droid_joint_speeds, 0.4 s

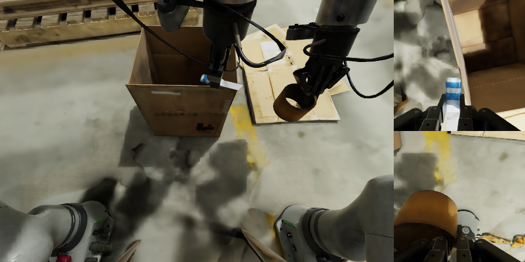R joints 72 -25 -53 -125 -11 82 17, 329 -308 325, -46 -9 -88, 17 -99 1, 11. L joints -24 -3 -27 -104 -3 99 -127, 327 -45 400, -3 1 -100, 97 -25 -3, 22. Camera 57 -3 709, 41 0 -91, 2 -100 1

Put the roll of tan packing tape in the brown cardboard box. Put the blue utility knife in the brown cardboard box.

[0.00, 0.00, 0.00, 0.00, 0.00, 0.00, 0.00, 1.00, 0.15, 0.27, 0.13, -0.02, 0.12, 0.27, -0.04, 1.00]
